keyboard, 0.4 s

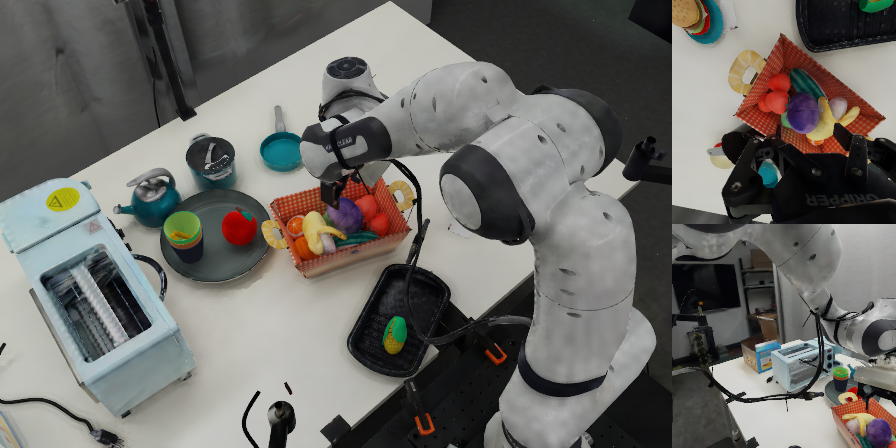R 18 1070 809, 1 100 -1, -54 0 -84, 79. Camera 1233, 0 83 56, 100 0 0

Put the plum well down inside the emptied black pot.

> f53 s1 e2
